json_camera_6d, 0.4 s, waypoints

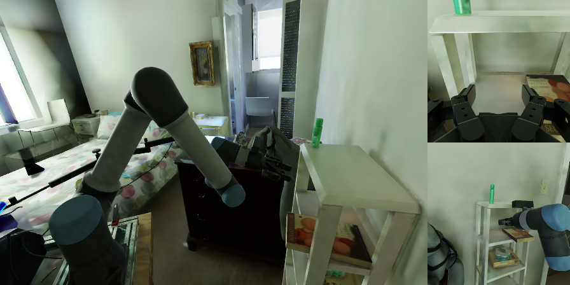R 271 111 711, 92 35 -17, -30 38 -87, 65. Camera 562, -9 -92 -37
{"arm": {"position": [0.271, 0.111, 0.711], "rotation": [0.238, -0.857, -0.457, -0.301, 0.383, -0.874], "gripper": 0.065}}

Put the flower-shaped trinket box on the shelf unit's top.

{"arm": {"position": [0.268, 0.317, 0.764], "rotation": [0.229, -0.844, -0.484, -0.386, 0.378, -0.842], "gripper": 0.064}}
